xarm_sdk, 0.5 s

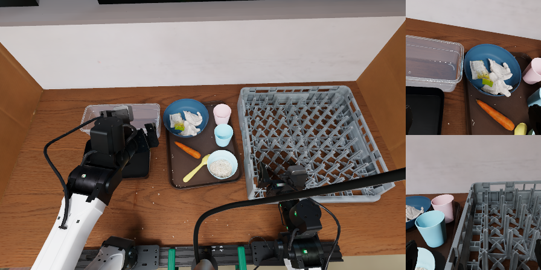R 243 -232 201, 99 9 -8, 9 -99 -7, 91. L 334 187 293, 84 -12 -54, 0 -98 22, 91. Camera -13 2 849, 50 -1 -87, -3 -100 -1
right.set_servo_cartesian([242.7, -231.6, 200.6, -137.6, -84.0, -37.2])
right.set_gripper_position(850)
left.set_servo_cartesian([333.7, 186.7, 293.0, 157.6, -54.6, 18.8])
left.set_gripper_position(850)

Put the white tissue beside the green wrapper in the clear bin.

left.set_servo_cartesian([435.8, 126.6, 294.3, 160.3, -43.0, 21.6])
